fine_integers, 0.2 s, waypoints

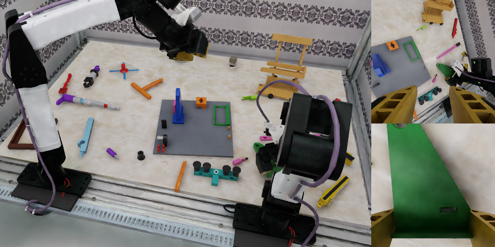R 178 -313 20, 12 4 -99, 43 -90 1, 84. L 270 -44 299, 35 -56 -75, -28 -83 49, 41. Camera -433 -181 755, 69 17 -70, 23 -97 -1
17770,-31327,2000,-30406,-6928,-1989,8381,27035,-4417,29891,24955,-2291,5733,4066

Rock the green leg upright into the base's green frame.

17776,-31325,2024,-30406,-6940,-2012,4327,27844,-5511,31118,24439,-2330,6380,4136
